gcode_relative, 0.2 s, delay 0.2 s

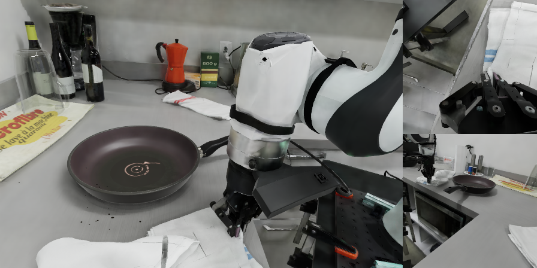R 338 197 24, 2 1 -100, 58 82 2, 10. Camera 280 534 389, 36 -82 -45, -90 -44 8

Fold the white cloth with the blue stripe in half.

G91 G1 X0.1 Y0.1 Z-0.3 A0.1 B-0.3 C-0.3 S0.0
